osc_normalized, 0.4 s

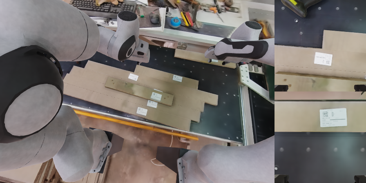R 622 -356 115, -1 1 -100, -1 -100 -1, 76. L 446 170 206, 0 0 -100, 0 -100 0, 76. Camera 32 51 827, 37 7 -93, 21 -98 1

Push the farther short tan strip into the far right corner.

[-0.004, 0.001, 0.002, 0.000, 0.000, 0.000, -1.00, 0.001, -0.002, 0.001, 0.000, 0.000, 0.000, -0.99]
